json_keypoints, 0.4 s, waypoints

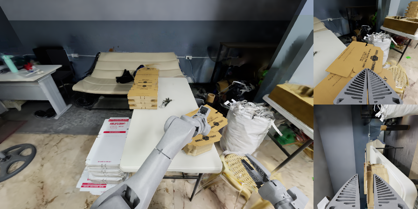R 397 -421 127, 98 21 0, 0 0 -100, 41. L 581 -260 191, 63 -53 -57, -64 -77 0, 0. Base. Camera 52 25 716, 81 0 -59, 0 -100 0
{"right": {"points": [280.3, -446.5, 127.6, 397.6, -421.0, 157.7, 397.4, -420.9, 97.1]}, "left": {"points": [505.4, -196.8, 259.1, 574.4, -267.9, 190.7, 587.3, -252.6, 190.7]}, "base": [0.0, 0.0, 0.000]}

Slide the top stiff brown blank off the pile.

{"right": {"points": [280.2, -446.7, 127.4, 397.6, -421.2, 157.4, 397.4, -421.1, 96.9]}, "left": {"points": [505.5, -196.7, 259.0, 574.5, -267.7, 190.5, 587.4, -252.4, 190.5]}, "base": [19.4, 2.6, 0.000]}
